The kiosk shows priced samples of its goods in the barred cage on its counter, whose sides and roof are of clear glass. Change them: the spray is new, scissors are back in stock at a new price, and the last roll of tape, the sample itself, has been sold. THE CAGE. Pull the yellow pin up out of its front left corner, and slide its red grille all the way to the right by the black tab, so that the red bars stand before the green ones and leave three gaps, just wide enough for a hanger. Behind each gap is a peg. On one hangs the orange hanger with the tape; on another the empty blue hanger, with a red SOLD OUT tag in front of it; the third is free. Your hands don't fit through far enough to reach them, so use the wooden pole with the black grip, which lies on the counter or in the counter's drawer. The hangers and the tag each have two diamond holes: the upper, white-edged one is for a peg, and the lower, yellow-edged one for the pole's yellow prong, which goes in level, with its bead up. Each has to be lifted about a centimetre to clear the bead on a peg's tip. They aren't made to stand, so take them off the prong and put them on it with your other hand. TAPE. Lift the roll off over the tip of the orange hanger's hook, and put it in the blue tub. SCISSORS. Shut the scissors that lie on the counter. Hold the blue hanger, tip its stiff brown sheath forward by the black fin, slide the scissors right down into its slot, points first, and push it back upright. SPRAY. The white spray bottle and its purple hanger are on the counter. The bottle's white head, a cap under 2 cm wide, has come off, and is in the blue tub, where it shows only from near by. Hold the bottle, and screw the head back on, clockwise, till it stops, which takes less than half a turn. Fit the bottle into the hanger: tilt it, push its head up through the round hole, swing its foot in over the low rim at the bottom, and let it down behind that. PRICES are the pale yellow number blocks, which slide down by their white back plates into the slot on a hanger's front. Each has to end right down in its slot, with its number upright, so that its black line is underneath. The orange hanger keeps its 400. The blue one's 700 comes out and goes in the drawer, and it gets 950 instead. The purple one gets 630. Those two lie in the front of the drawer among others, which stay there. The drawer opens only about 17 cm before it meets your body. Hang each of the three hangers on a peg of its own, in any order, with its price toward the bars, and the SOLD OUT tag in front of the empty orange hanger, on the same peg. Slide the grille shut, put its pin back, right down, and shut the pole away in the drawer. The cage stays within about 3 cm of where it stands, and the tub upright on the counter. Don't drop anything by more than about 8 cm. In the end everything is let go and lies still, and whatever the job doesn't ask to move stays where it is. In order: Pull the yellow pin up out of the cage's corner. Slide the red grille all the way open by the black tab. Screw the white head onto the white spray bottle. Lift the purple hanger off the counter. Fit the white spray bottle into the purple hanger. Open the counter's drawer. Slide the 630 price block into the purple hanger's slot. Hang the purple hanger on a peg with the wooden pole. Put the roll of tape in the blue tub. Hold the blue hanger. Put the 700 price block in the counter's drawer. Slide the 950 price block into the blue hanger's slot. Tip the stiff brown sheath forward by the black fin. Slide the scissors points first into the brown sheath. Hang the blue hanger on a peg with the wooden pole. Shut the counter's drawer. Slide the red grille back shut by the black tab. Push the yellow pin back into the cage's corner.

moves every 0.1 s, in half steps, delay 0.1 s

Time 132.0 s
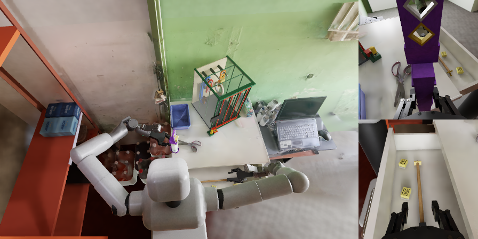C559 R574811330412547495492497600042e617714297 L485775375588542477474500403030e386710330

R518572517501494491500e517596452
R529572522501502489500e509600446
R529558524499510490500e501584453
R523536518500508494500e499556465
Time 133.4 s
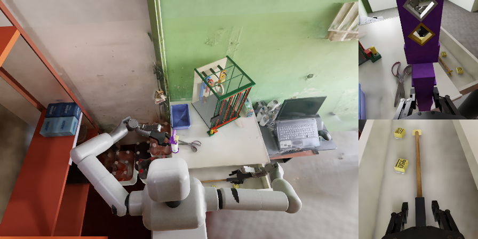C559 R580830333417555494492500600042e619738285 L485775375588542477474500403030e386710330

R492522503e496520506
R494520502e498512511
R496518501501502502500
R497512503
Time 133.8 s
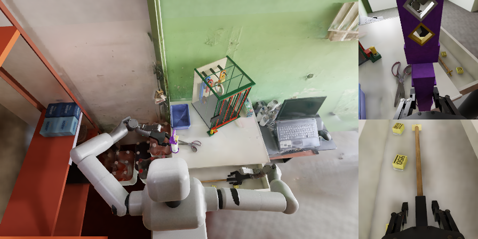C559 R579835333416554495493500600042e618742285 L485775375588542477474500403030e386710330

R498506501500500500460
R500502500500500500460
R498500501500500500472
R498500501500500500483
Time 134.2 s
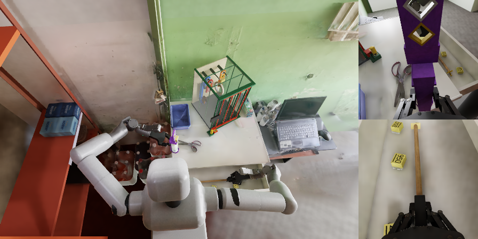C559 R579836333416554495494500600018e617743285 L485775375588542477474500403030e386710330

R498500501500500500483
R500500500500500500483
R500488500
R502476499
R504478501
R506478498e506464519
